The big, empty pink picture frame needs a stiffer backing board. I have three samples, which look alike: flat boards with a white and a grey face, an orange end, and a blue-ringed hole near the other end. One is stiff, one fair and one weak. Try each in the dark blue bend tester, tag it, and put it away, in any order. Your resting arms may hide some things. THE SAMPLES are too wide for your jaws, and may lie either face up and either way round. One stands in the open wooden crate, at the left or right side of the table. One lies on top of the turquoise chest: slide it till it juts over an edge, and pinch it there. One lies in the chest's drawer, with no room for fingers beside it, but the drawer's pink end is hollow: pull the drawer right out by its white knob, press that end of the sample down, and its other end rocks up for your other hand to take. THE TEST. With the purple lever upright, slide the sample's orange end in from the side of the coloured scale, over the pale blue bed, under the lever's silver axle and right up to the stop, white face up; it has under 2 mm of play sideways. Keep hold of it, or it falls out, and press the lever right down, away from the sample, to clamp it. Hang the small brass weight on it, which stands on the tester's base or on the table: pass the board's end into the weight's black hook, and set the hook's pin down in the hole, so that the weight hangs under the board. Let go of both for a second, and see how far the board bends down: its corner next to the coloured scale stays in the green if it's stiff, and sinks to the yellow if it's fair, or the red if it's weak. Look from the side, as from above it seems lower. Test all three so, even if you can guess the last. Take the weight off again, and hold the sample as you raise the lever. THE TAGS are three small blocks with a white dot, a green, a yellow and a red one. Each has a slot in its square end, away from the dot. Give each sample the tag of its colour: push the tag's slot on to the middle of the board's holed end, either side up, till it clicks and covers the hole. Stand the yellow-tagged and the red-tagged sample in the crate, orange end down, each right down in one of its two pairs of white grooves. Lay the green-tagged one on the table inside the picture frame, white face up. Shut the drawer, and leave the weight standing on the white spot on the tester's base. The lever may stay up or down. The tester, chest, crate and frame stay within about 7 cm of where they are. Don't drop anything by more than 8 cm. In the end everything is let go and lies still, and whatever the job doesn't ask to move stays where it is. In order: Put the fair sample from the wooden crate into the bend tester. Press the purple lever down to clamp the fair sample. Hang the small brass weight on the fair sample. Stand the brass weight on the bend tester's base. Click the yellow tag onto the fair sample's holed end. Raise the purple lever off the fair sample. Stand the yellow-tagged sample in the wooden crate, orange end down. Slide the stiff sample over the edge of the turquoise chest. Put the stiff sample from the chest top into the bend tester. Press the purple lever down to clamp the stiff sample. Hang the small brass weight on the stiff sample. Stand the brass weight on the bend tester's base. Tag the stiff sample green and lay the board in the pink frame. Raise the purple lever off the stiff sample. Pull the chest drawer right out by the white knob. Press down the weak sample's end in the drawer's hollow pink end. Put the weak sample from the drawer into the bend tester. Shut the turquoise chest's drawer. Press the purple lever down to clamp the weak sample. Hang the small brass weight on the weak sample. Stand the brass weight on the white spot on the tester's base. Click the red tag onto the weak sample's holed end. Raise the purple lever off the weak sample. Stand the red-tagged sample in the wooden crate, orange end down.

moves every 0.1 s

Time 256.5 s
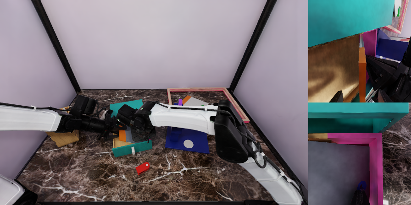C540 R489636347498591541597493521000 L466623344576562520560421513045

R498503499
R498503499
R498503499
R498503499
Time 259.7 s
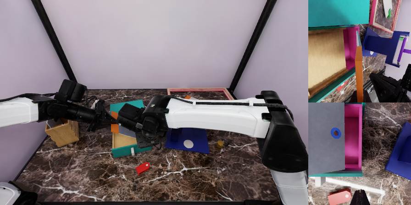C540 R497618329497592540597494522000 L462605341575563521561422516005

R499504501 L501480502502503499496
R498504499 L501482502502502499496
R498504499 L501485502503502499496
R498504499 L501489502503502499496
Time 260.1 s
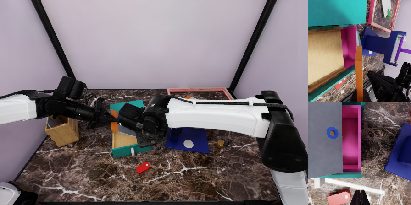C540 R497618329497591540597494522000 L462603341575563520561423516005

R498504499 L501489502503502499496
R498504499 L501490503503502499496
R498503499 L501489503503502499496
R498503499 L501490503503502499496
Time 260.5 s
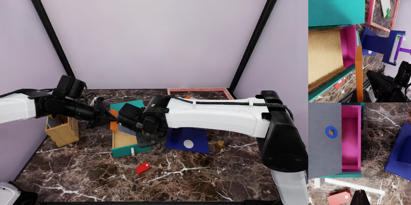C540 R497618329497591540597494522000 L462601342575563521561422515005

R498503499 L501493502
R498503499 L500497500
R498503499
R498502499
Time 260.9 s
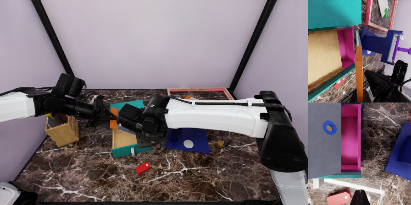C540 R497618329498592540597493522000 L462600342575563521561422513005

R498501499
R498499499
R498498500
R498498500
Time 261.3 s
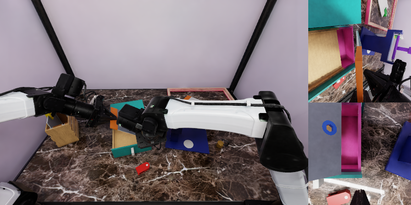C540 R497619329497592540597493522000 L462600342575562520561422513005

R498499500
hold
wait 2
R506487499500495502540 L503501497505502500496
R511472499499491504540 L506502493509504500496
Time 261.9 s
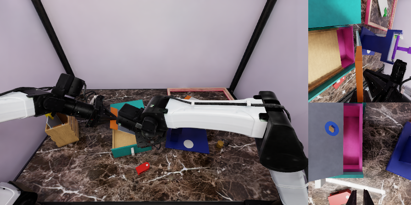C540 R497618329496592539597494523023 L462600342576562521561422512005

R516459498498488507540 L508504490514506500496
R517458499498489507522 L507507490512505500496
R518453498499487507518 L508507492514506501496
R519456494500484506508 L507505495515505501496
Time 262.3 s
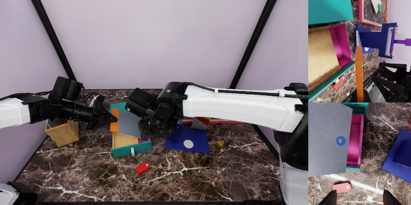C540 R500607329486592537595502530060 L464599339578558522560420500005

R523460490500481504500 L508504495518506501496
R521468491500484503500 L506504496515504501496
R520463491501483505500 L506503497517504500496
R522463490502482505500 L506503497518504500496
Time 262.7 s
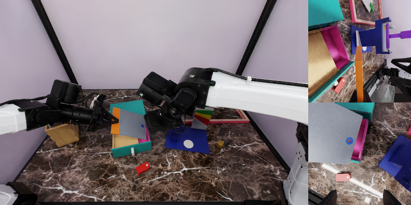C540 R504596327476591534590508543060 L466598336581554525558420486005

R524464488502481504500 L507504495519505500496
R525458488504479507500 L508501494521506500496
R524455487506477508500 L509499495523506500496
R522466488506479507500 L508500497521504500496
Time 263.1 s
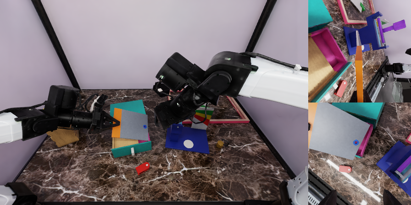C540 R510583325463587533581513557060 L468597333584548527555422469005

R521467487508477508500 L509500496523505500496
R520469486509476508500 L509499495525506499496
R520471485512474509500 L510499493528507499496
R519469485515473511500 L511497492530507498496
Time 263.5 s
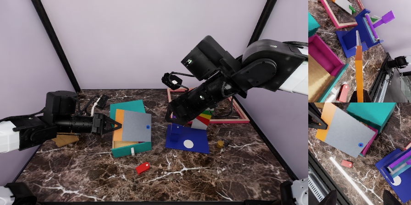C540 R517575322452582531569514571060 L471596330587541528550429450005

R517474485517472512500 L512495492531508498496
R515478486518472512500 L512494493532507497496
R511484487520473512500 L511493493532507497496
R508489486521473512500 L511493492532507496496
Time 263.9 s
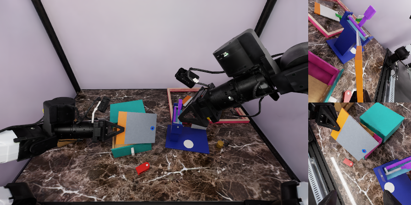C540 R524570319438573529551509586060 L475595326591532527541443429005

R506494486522474513500 L511493491531508496496
R505495486524475513500 L512493490531508496496
R504499487525476514500 L512493489531509496496
R502500487526476514500 L513495488531510497496
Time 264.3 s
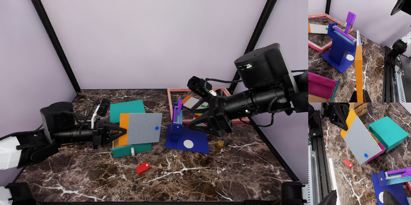C540 R528572315426562527532497595060 L478592322594521525532463413005

R501504488527477514500 L512497487530510497496
R500506488529478514500 L513498486530510497496
R499509487530479513500 L512499484529510496496
R499510487530480513500 L512498484529510496496
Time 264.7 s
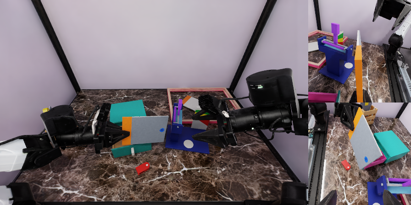C540 R530578312417550525517480597060 L481590318597513519521486403005

R499511488531481514500 L511497484529510496496
R499513488532481514500 L511496484530510496496
R493512489527484512500 L511495484529510496496
R488507491523487510500 L511497485527509496496
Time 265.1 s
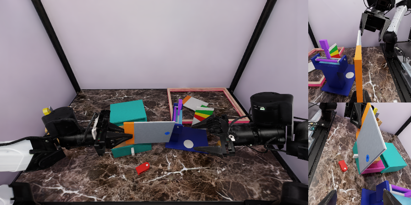C540 R530586310411539522506461592060 L485587314599505511510512401005

R485501494518490508500 L509499487522507497496
R484500496513492506500 L508497489520506497496
R485501495509494504500 L507496491519505497496
R487502496506495503500 L507495493518504497496
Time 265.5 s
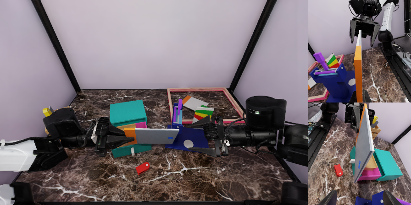C540 R526586310408533521503453588060 L486586311600502504503529404005

R490502496505497503500 L507496495515503497496
R493502497505498502500 L508495495516504497496
R496502497504498502500 L508494494517504496496
R498502497504498502500 L509494493518505497496
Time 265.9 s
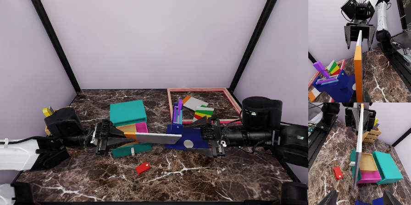C540 R524586310408532520503452588060 L488585309600500499499542409005

R499503497504498502500 L507495495514504497496
R500503497503498502500 L506497497509502498496
R500504497503498501500 L504499499505500498496
R500504497 L504501500
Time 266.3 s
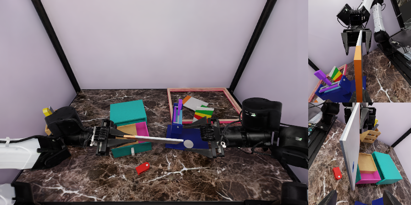C540 R524586310407531521503451587060 L488583308600498496497550414005

R500501497 L504501500
R500499497 L504502500
R500499497 L503503501
R500499497 L501502503
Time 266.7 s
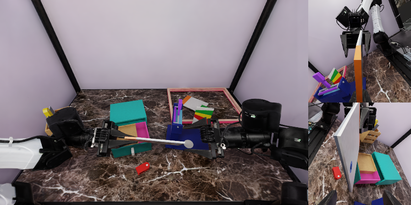C540 R524587310407531520502449586060 L489584307600498495497552414005

R500498497 L500501503
R500499498 L500501503
L499502502
L499503501
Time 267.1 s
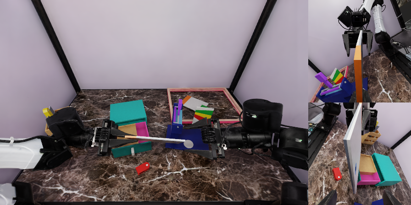C540 R524586309407530520502449586060 L490583308600497496498552415005

L499503500
L499503500
L499503499
L499503499
L499503499
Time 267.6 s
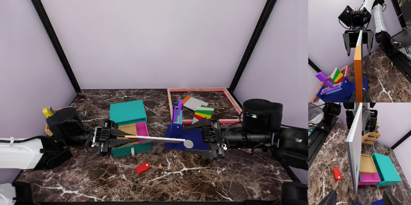C540 R524586309407530520502449586060 L489583308600497496499552415005

L500502499
hold
hold
hold
R493504500500502500486
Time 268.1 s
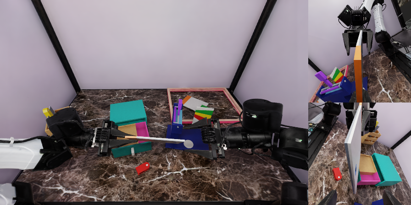C540 R524586309407530520502449586058 L489584308600497496498552415005

R488506500500504501486
R485508501499505501491
R489506506499506502500
R491501510499507503500
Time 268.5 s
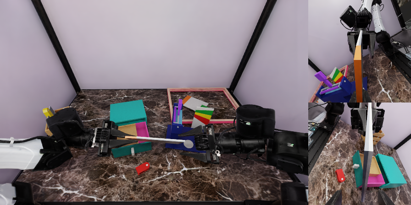C540 R520590307407531519501449586046 L489584308600497496498552414005

R491498510500507503500
R490498508500507503500
R490499507500507503500
R490499508500507503500
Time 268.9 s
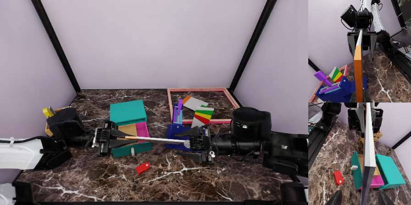C540 R517590307407530522504449586046 L489584308600498496498551414005

R491499508499507503500
R494499508499506503500
R497497508499505503500
R499497507500504503500
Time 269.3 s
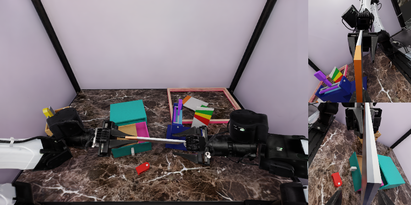C540 R516590308407529524506449586046 L489584308600498496498551414005

R499497506499504502500
R499498506499504501500
R499499506499504501500
R499499505499503501500
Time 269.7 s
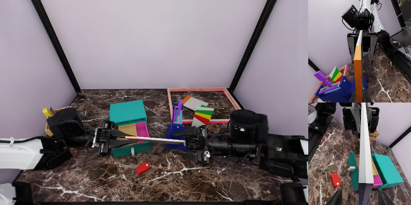C540 R516590309408529526508449586046 L489584308600498496498551414005

R499498503
R499498502
R500498501
hold
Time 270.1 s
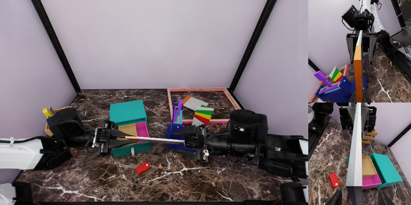C540 R515590309408528527510450586046 L489584308600498496498551414005

hold
hold
R500499500500499500460
R500499500500499500460
R500499499500499500468
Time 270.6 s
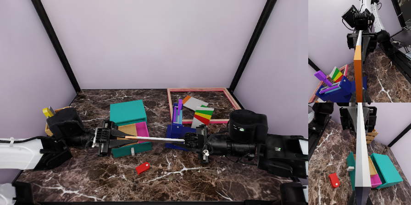C540 R515590309408528527510450586005 L489584308600498497498551414005

R499499499501499500495
R499498499
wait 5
L500500500500500500540
L500500500500500500540
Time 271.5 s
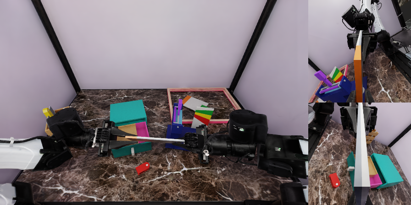C540 R515590309408528527509450586005 L489584308600498497498551414026

L500500500500500500533
hold
hold
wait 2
L485502501
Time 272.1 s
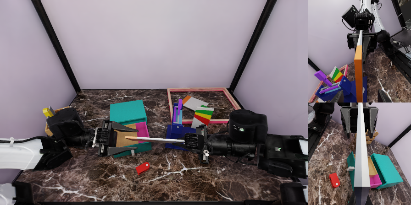C540 R515590309408528527509449586005 L489584308600498497498552414044

L470504502499499501500
L457507502498499502500
L460514500496500504500
R504485503501500501496 L472522498492499505500
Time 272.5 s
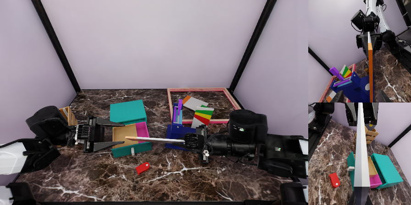C540 R515590309408528526509449586005 L479580310600494501505556417044

R508470506503501502496 L482529497489497506500
R512457508505500503496 L485532500486493506500
R513458508505501504496 L487528502487492505500
R517461508506501502496 L492525505486489504516
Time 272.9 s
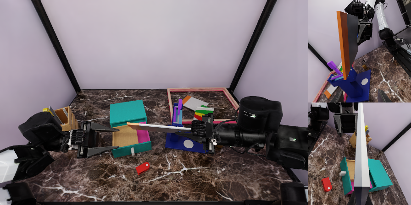C540 R517578311407523528512446583005 L475583308600495505506552415046

R520468507506500500496 L497528507485486505516
R523467509507501499496 L500531506483484505511
R518475507506500499496 L501528505485488505500
R521477507508500499496 L499528508485485504500
